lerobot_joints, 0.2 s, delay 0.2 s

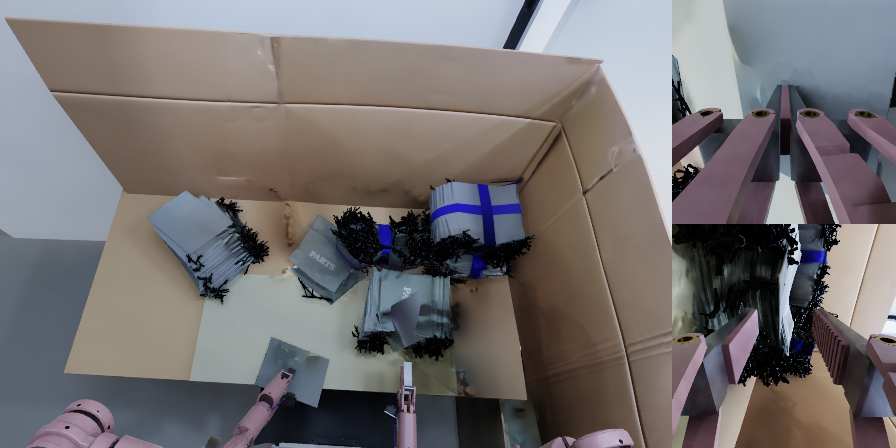R joints -103 108 8 -63 -101 99 19, 222 -171 120, 100 -3 -5, 5 2 100, 41. L joints -41 -113 157 -109 70 61 49, 205 139 19, 54 -22 -81, -75 30 -59, 0. Camera 73 21 1264, 44 1 -90, 6 -100 1
{"right_j1.pos": -103.0, "right_j2.pos": 108.2, "right_j3.pos": 8.2, "right_j4.pos": -63.2, "right_j5.pos": -100.9, "right_j6.pos": 99.2, "right_j7.pos": 19.3, "right_grip.pos": 51, "left_j1.pos": -41.5, "left_j2.pos": -113.1, "left_j3.pos": 156.6, "left_j4.pos": -108.7, "left_j5.pos": 70.2, "left_j6.pos": 61.3, "left_j7.pos": 49.1, "left_grip.pos": 0}

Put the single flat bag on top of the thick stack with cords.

{"right_j1.pos": -103.0, "right_j2.pos": 108.2, "right_j3.pos": 8.2, "right_j4.pos": -63.2, "right_j5.pos": -100.9, "right_j6.pos": 99.2, "right_j7.pos": 19.3, "right_grip.pos": 52, "left_j1.pos": -38.8, "left_j2.pos": -115.1, "left_j3.pos": 156.1, "left_j4.pos": -109.4, "left_j5.pos": 70.7, "left_j6.pos": 60.4, "left_j7.pos": 52.3, "left_grip.pos": 0}
